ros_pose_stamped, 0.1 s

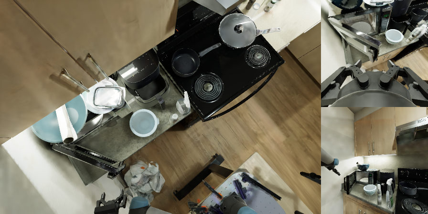R 566 441 310, 53 -30 -79, -48 -88 1, 85. Camera 592 99 1371, 14 -13 -98, -65 -76 0
pose: {position: {x: 0.5656, y: 0.4410, z: 0.3098}, orientation: {x: 0.916, y: -0.235, z: 0.313, w: 0.084}}
gripper: {position: 0.0848}

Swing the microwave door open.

finished: true
